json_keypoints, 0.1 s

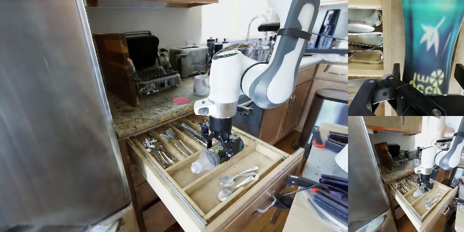R 373 191 -75, -1 0 -100, -98 19 1, 78. Camera 152 650 340, 61 -65 -46, -74 -67 -4
{"arm": {"points": [374.3, 191.6, 44.6, 421.5, 182.1, -75.7, 325.4, 200.8, -75.1]}}

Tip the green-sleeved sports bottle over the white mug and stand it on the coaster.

{"arm": {"points": [373.3, 191.2, 42.5, 402.6, 185.3, -77.3, 345.5, 196.3, -77.7]}}
